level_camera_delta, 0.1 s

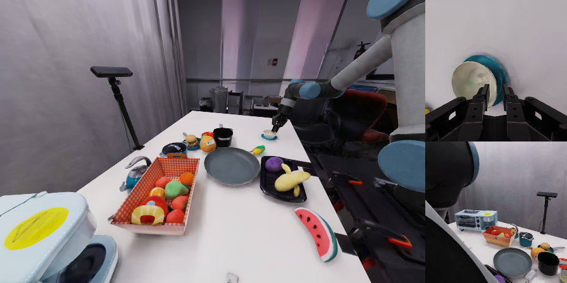R 404 375 798, -28 95 -15, 84 32 43, 19. Camera 427, 0 50 86, 100 0 0

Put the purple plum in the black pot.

R504486503500500500501
